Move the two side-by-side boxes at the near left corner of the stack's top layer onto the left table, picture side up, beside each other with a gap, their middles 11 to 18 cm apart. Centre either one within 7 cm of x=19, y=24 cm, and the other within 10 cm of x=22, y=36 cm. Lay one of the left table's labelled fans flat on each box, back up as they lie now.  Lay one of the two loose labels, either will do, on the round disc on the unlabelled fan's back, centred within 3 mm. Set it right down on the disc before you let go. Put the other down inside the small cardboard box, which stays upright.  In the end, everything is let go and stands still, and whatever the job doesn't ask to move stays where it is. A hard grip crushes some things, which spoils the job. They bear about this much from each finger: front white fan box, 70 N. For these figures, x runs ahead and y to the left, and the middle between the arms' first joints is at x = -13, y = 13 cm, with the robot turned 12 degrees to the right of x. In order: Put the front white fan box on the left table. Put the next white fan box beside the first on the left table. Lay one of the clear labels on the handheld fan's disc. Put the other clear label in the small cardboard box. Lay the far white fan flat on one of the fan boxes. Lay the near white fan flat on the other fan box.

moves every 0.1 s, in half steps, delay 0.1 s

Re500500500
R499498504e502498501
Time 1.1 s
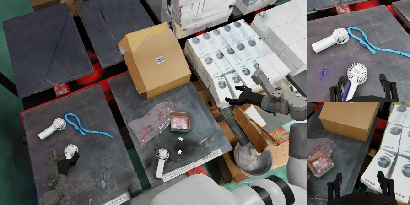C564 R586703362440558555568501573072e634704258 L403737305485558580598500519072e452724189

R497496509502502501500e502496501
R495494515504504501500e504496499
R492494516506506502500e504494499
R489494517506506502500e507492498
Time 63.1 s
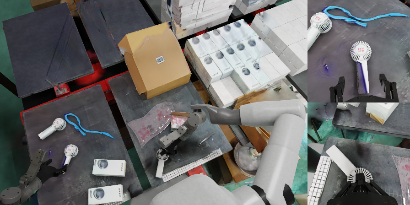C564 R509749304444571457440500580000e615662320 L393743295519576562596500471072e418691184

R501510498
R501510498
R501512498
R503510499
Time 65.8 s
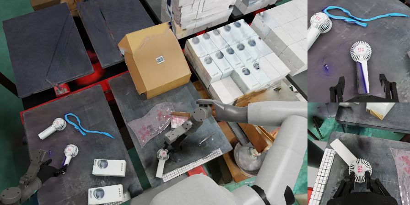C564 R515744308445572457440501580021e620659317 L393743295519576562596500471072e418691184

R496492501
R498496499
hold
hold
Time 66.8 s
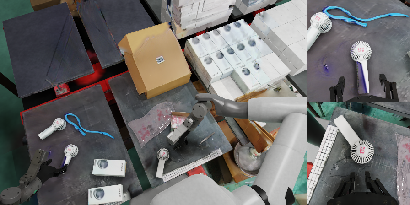C564 R526746316464586464428499570021e618653318 L393743295519576562596500471072e418691184

R566488583529488472500e489458502
R526492539513496488500e494482500
R507498511
hold
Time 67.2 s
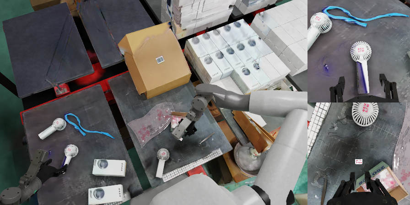C564 R537745329481595477423500563021e616646318 L393743295519576562596500471072e418691184

hold
hold
R498510499501500498506
R495520496503502499506
R495526492503502499505
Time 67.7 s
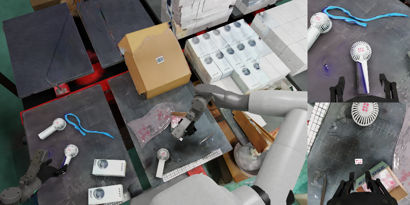C564 R536746329482596478423500564024e615646319 L393743295519576562596500471072e418691184

R497526486
R496526488499500496500
R496526488
R496518492
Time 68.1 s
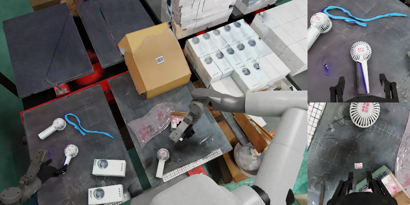C564 R535750328483596479423500564027e613647320 L393743295519576562596500471072e418691184

R498516493501500498500
R498516495
R499518491501500498500
R499518491
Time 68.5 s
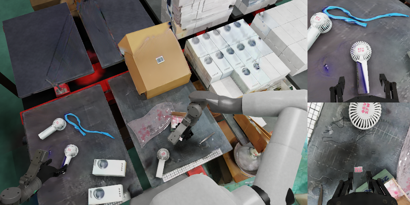C564 R534753327483596480424500564027e612648321 L393743295519576562596500471072e418691184

R499516491501500498500
R498514493
R498512493
R500510494e502512501
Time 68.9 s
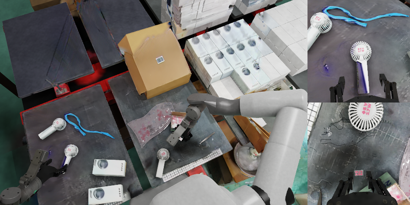C564 R533756326484597480424501565027e610649322 L393743295519576562596500471072e418691184

R501510496e502514501
R499510497
R501510498501502498500
R500510500
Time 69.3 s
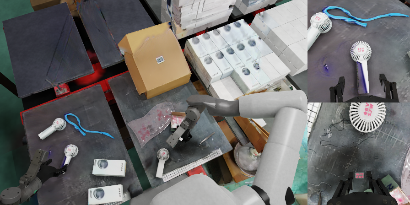C564 R533757325484597480424501565027e610651322 L393743295519576562596500471072e418691184

R499510497
R499510497
R501510498
R503510499
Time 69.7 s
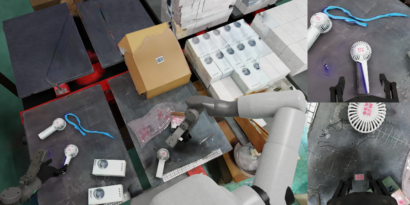C564 R533759325485597481424501565027e609652323 L393743295519576562596500471072e418691184

R503510499
R501510498
R501510498
R503510499
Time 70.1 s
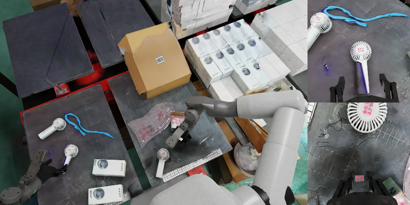C564 R533760325485597481424501565027e609652323 L393743295519576562596500471072e418691184

R503508499
R503508499
R503508499
R503508497
R503508497
R503508497
R503508497
R503508497
R503508497
R503508497
R503508497
R503508497
R503508497
R503508497500500500492
R503508497500500500492
